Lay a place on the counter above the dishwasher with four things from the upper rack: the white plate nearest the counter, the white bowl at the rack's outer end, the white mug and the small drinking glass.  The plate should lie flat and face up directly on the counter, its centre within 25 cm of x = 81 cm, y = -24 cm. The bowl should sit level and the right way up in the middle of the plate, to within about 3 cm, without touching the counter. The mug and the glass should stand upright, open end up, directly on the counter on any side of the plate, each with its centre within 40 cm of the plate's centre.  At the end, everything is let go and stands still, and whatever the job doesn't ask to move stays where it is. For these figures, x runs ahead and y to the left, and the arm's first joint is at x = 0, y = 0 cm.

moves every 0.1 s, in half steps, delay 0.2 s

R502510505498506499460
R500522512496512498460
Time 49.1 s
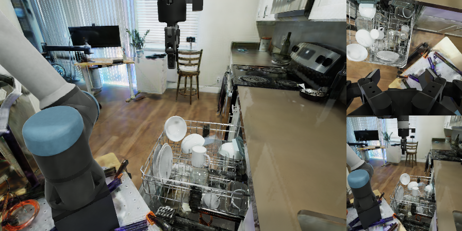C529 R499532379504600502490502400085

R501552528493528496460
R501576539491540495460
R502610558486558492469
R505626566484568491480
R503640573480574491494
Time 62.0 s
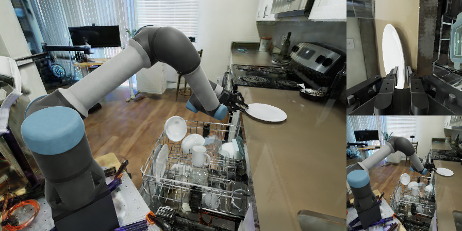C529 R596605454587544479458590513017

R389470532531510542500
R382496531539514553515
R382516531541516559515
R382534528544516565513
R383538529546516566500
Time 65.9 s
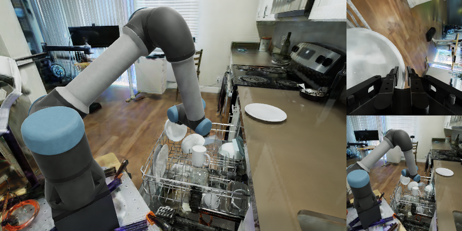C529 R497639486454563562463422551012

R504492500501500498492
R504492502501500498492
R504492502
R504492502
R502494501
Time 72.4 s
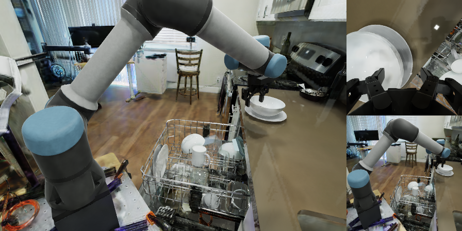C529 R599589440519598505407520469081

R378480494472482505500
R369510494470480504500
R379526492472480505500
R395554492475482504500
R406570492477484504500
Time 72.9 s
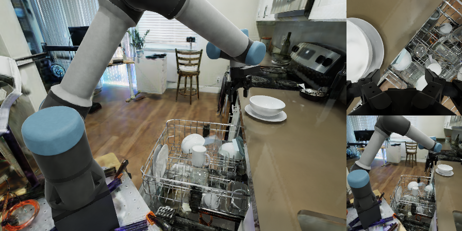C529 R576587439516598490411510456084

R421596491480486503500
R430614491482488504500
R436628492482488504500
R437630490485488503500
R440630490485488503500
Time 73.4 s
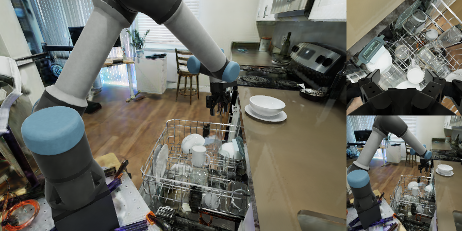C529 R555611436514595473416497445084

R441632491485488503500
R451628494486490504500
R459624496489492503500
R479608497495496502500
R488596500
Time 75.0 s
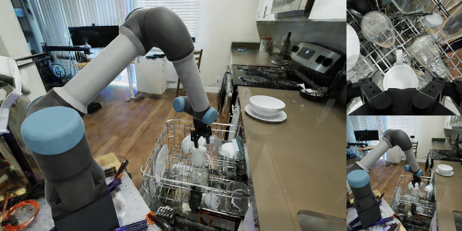C529 R541655434514592463422487439084

R502498501
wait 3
R502502501
R503506499
R503518499
R502528496
R500538496
R500540496
R496542498
R493540501
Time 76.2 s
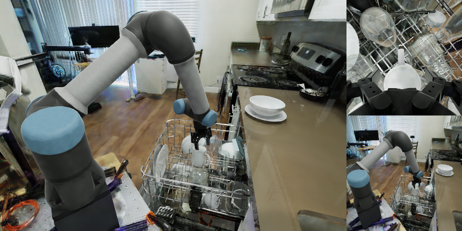C529 R542660434514592463422488439084

R486540504
R484538507
R484536507
R487534507
R488528505
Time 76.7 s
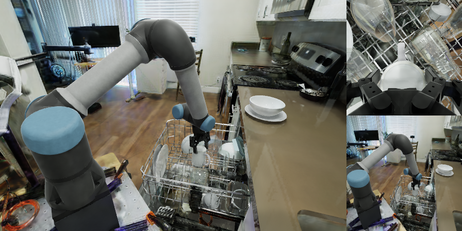C529 R540667435514592463422488439084

R492522502
R493512501
R496506500
R496504500
R496502498
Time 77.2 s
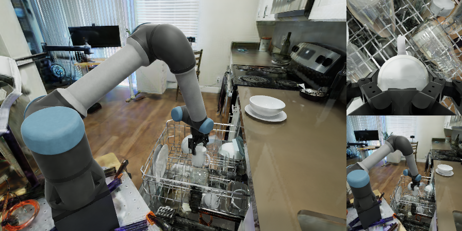C529 R539670436514592463422488439084

R498500499500500500460
R497500501500500500460
R497500501500500500460
R497496501498500499460
R497500501498500499460
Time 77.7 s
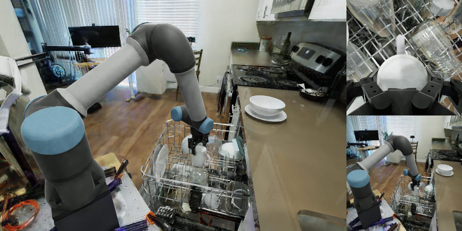C529 R538670436514592463422488439080

R497498501500500500460
hold
hold
hold
hold
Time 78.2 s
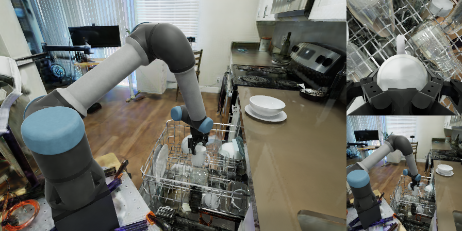C529 R538670436514592463422488439080

R500480504
R501462507
R499420515
R497392521
R500366521500498500490
R505362516500494500490
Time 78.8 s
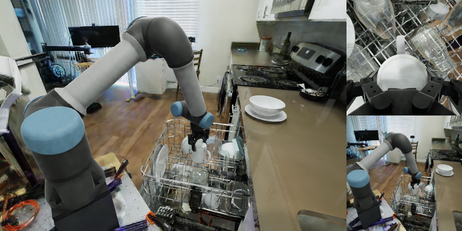C529 R538658438514592463422488439080

R514358499504488502490
R520358488506482501490
R528358474508476502490
R531358469508472502490
R534356464508470502490
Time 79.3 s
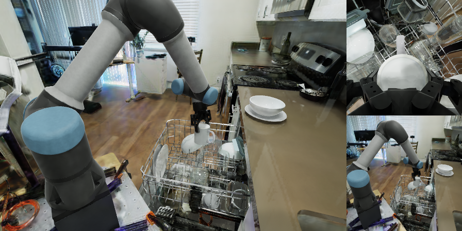C529 R541627439517593468428489431080

R535356462508470502490
R542366461508472502490
R547376460508472502490
R563396457506474501490
R572410455506476501490
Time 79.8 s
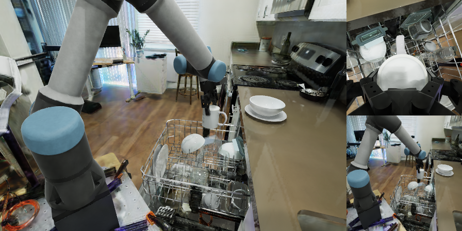C529 R550597431522595479446493416080

R591436452505478503490
R601450449505480503490
R619472445505482503490
R629488443504484500490
R638504441504484502490
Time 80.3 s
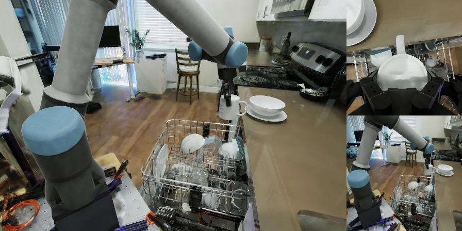C529 R569581421523596487462497408080

R639508442504486502490
R623518447504488502490
R605528455504490502490
R561546472502492501490
R534556484
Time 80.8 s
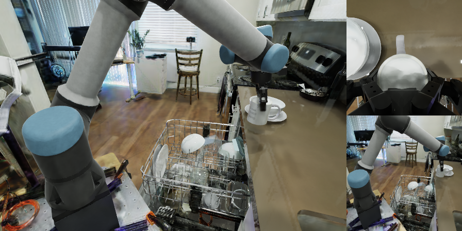C529 R597583409524597493472500404080

R506550494
R503538495
R499524497
R499520497
R499512497
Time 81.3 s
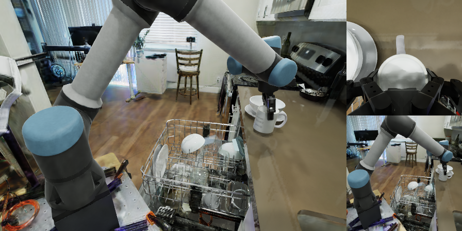C529 R602591408524597494474501404080

R500510496
R502508496
R501508498
R501506498
hold
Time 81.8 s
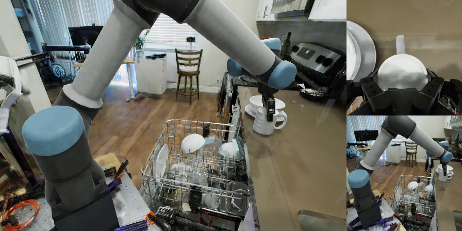C529 R602592408524597494474500404080

hold
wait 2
R500500500500500500514
R500500500500500500505
R500500500496500491505
R500502500494500481500
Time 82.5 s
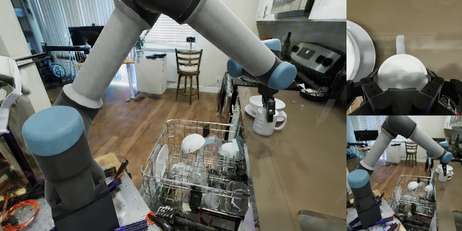C529 R602592407524597494474500404083

R500504500489500457500
R500502500484500441500
R499500502480500428500
R499502502480500425500
R499506502478500424500
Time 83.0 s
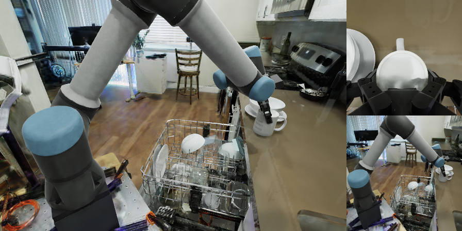C529 R602593407549586487474500404085

R500510500478500424500
R503512499477500426500
R505514498480500425500
R506512501480500432500
R504512500482500438500
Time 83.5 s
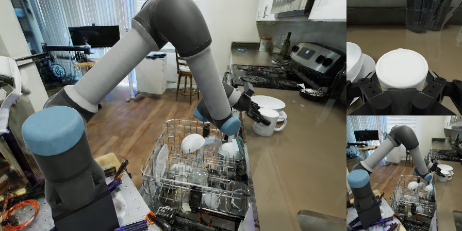C529 R603594407588540476473500404085

R502510501487500457500
R502508501491500470500
R501504503497500489500
hold
R499502502500500500460
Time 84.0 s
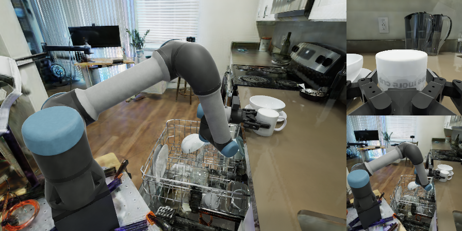C529 R604596406596500473473500404085

R501498503500498500460
R501498503500498500460
R499500502500500500460
R500500500500500500460
R500500500500500500460
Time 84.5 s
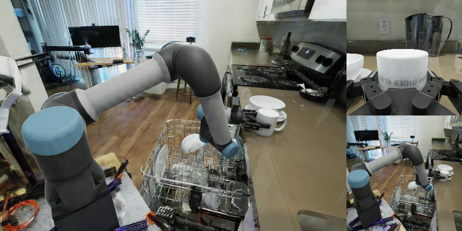C529 R604596407596500474474500404080

hold
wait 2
R500494500
R500488500
R500474500485500503490
R500460500471500507490
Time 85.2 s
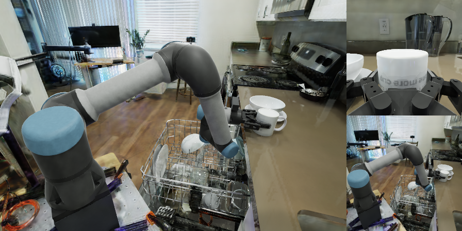C529 R604596407596500474474500404080

R500454500441500516490
R502456501425500520490
R502466501398500528490
R500472500385500530490
R500482500374500533490
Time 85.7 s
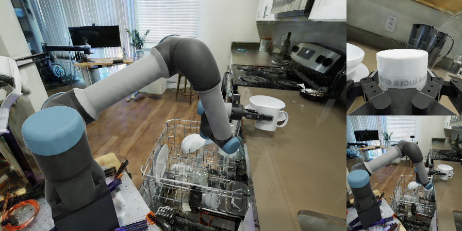C529 R604589407596501474477454414080

R500486500372500534490
R500490500372500534490
R500490500372500534490
R500490500374498533490
R502492501373500535490
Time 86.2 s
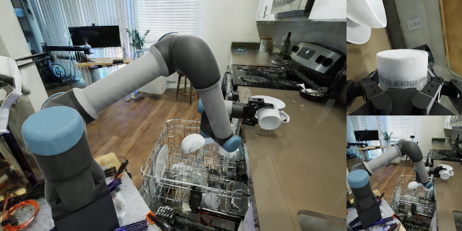C529 R604588407596501473500400495080

R502492501372500534490
R502492501372500533490
R500502500377498533490
R500512500384500532490
R500526500403500527490
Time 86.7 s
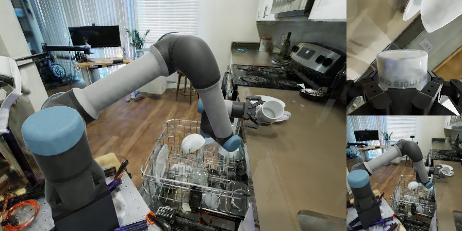C529 R604588407596500473522445580080

R498534499423500519490
R498538499455500512490
R501536498473500508490
R501532498492500502490
R500526500
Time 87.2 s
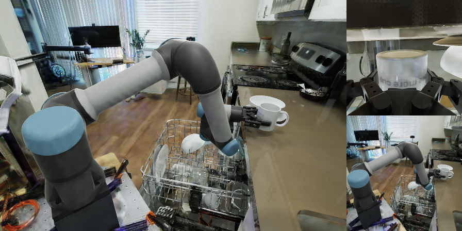C529 R604595407596500473527498596080

R500518500
R500512500
R500506500
hold
hold
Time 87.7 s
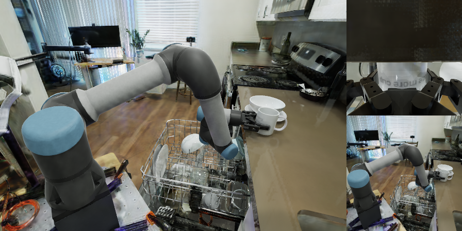C529 R604599407596500473527500596080

hold
R500500500500500500514
R500500500500500500505
R492498502500500500505
R484498505
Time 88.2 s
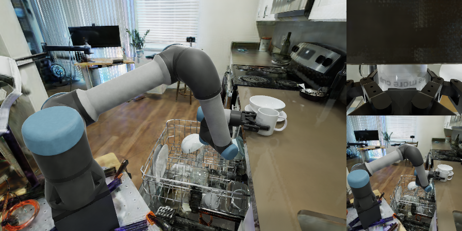C529 R604599407596500473527500596083

R463496509
R448492515
R430490523500502512500
R423492528503502524500
R412498536505504544500
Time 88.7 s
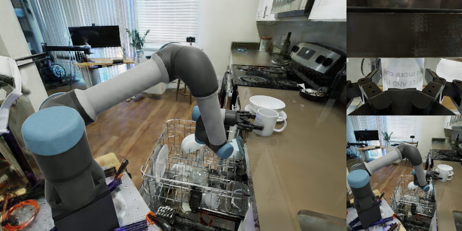C529 R597599409596501473527500596085

R407502540509504555500
R409520541510506565500
R416532541510506565500
R431560535509508562500
R440576533508506559500
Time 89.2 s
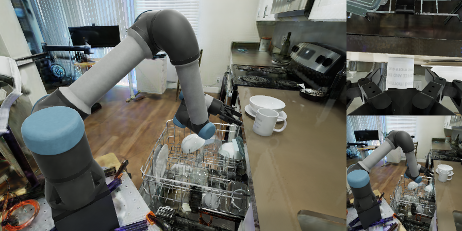C529 R576603417585543471529508595085

R458606527509506555500
R467620523510504553500
R477632517507506550500
R480636516507506550500
R483622514505504541500
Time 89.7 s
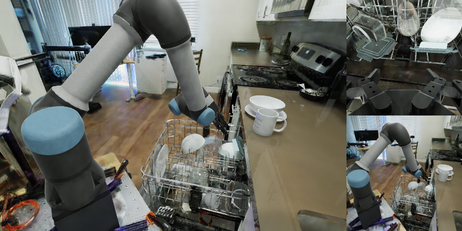C529 R566627424557577472528514595085

R485606510506504535500
R488570505503502524500
R492548502502502517500
R496520500501500507500
R499510497
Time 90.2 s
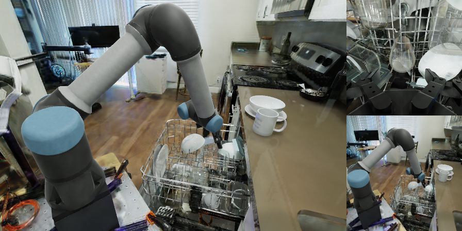C529 R564647426536589473526518595085

R499502497
R499504497
R499504497
R499502497
hold
hold
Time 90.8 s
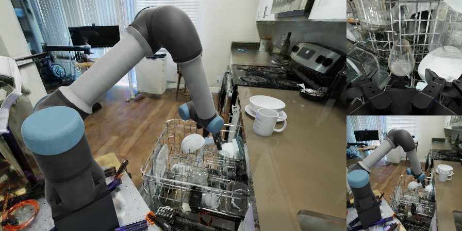C529 R564649426535590474526518595085

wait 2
R501506498
R503510495
R509524489
R515532485498500499500
R518544485
R518546485
R517544486
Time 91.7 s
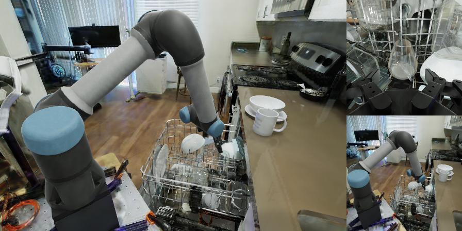C529 R565653424535590473526518595085

R516540488
R511530492
R507522495
R504508497499500497491
R503502499499500497491
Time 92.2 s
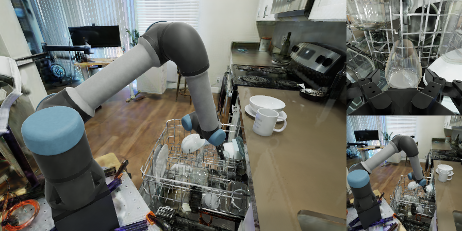C529 R568662421535590473526519595085

R502498501499500497488
R499498502
R499498502500500500493
R499496502
R501494503500500500494
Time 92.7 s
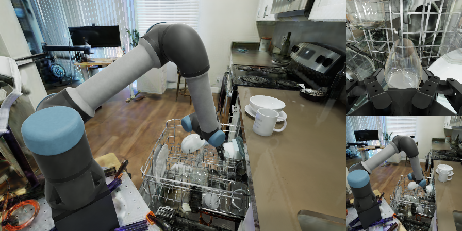C529 R568662421536589472526519595072

R503492504
R503492504501500498460
R503492504501500498460
R503492504501500498460
R503492504
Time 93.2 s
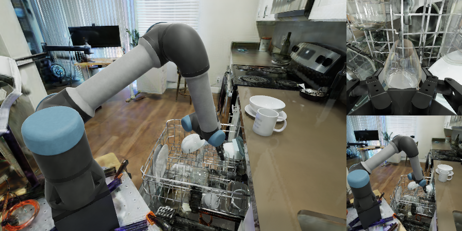C529 R568662421536589472526519595068

R503494504
R501496503
hold
hold
hold
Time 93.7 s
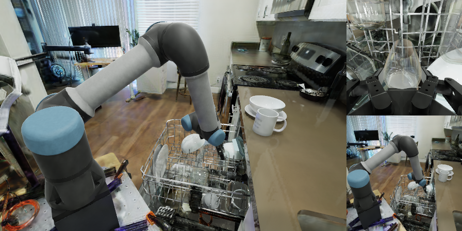C529 R568661422536589472526519595068

hold
R500480504
R501462507
R499418513
R497390514
R490364501504500502490
R485360485506500501490
R479358468507500499490
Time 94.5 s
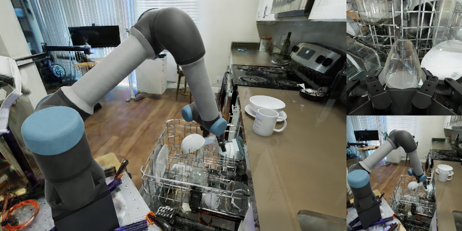C529 R568646424536589473526518595068

R477356462507500499490
R475358459506500501490
R477358460508500502490
R479362459509500500490
R480362457509500500490
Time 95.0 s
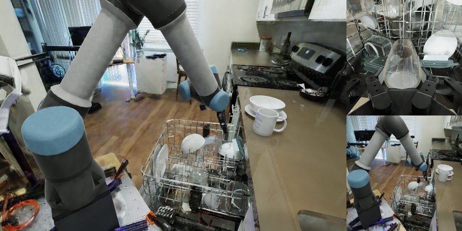C529 R563610416536591478526513596068

R492378452506500501490
R505392446506500501490
R529416436506500501490
R542432427506500501490
R566458418506500501490
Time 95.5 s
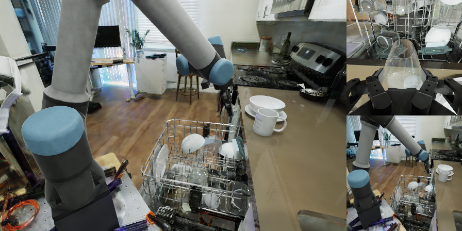C529 R562583406536592484527506596068

R580472412506500501490
R599490404506500501490
R607500401
R600520409504500500490
R586530422
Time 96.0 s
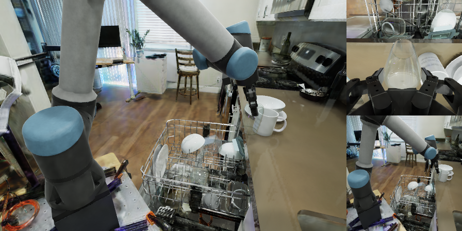C529 R578576388536592488527502596068

R551548453
R528558474
R507552495
R504540497
R498524499
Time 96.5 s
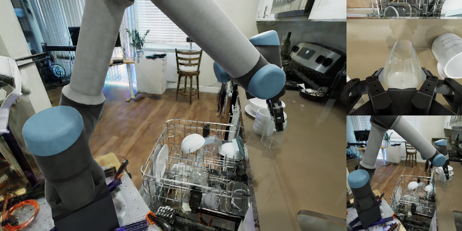C529 R592584376537592489527501596068

R498522499
R498514499
R498512499
R498510499
R498510499
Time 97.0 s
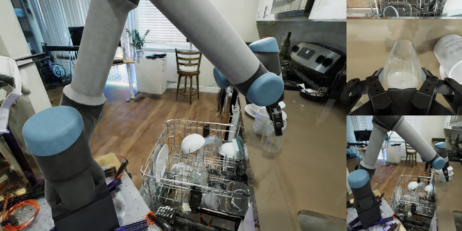C529 R592586376537592489527501596068

R500508500
R500506500
R501504498
hold
hold
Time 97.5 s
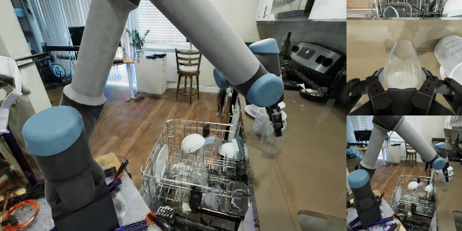C529 R592587376536593489527501596068

hold
hold
R500500500502500501518
R500500500502500501518
R500502500499500493518
R502502501495500484512
